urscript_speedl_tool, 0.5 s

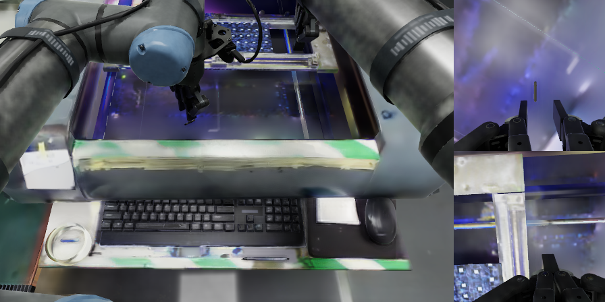R 182 479 589, 0 100 0, 2 0 -100, 0. L -59 556 456, 0 100 0, 57 0 -82, 28. Camera 700, 4 84 54, 100 -5 0

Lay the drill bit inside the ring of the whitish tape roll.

speedl(in_tool([0.026, -0.150, 0.087, 0.01, 0.00, -0.02]), a=5) # right
rq_move(255) # right
speedl(in_tool([0.003, -0.001, 0.043, 0.00, 0.00, 0.00]), a=5) # left
rq_move(174) # left
